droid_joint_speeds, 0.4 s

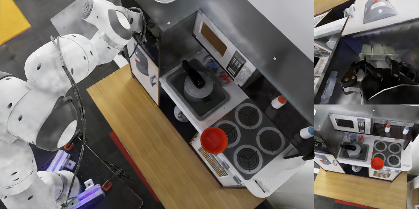R joints -4 23 19 -109 -70 146 92, 720 122 140, 60 -30 -74, 43 90 -1, 70. Camera 269 -296 1056, 23 21 -95, 67 -74 0

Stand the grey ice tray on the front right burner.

[-0.01, 0.01, 0.01, 0.00, 0.00, 0.00, 0.00, 0.21]
